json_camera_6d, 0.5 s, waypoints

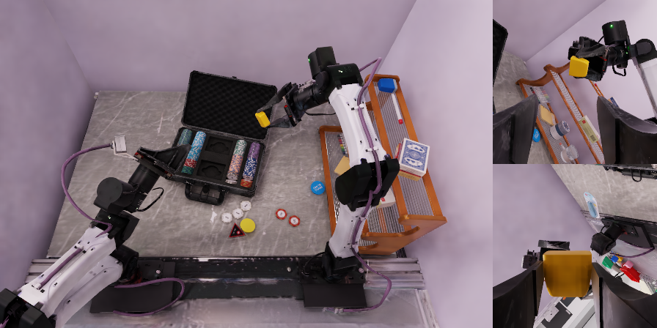R 56 -130 822, -77 22 60, 48 82 31, 42. L -163 -43 756, 51 -84 19, 36 1 -93, 55. Camera 951, 4 -52 -85
{"right": {"position": [0.056, -0.130, 0.822], "rotation": [0.430, -0.524, 0.735, 0.476, 0.824, 0.309], "gripper": 0.042}, "left": {"position": [-0.163, -0.043, 0.756], "rotation": [-0.784, -0.539, -0.308, 0.360, 0.009, -0.933], "gripper": 0.055}}

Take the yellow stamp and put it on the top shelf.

{"right": {"position": [0.167, -0.125, 0.806], "rotation": [0.378, -0.888, 0.262, 0.840, 0.448, 0.307], "gripper": 0.028}, "left": {"position": [-0.260, 0.069, 0.811], "rotation": [-0.528, -0.839, -0.132, 0.690, -0.334, -0.642], "gripper": 0.034}}
